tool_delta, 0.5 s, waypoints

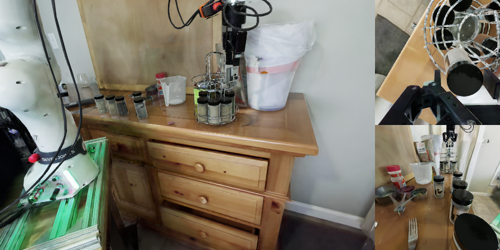R 146 125 684, -1 100 0, -19 0 98, 59. Camera 354, -4 46 89, 100 9 0

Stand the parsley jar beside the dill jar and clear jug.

R503499497500499500501
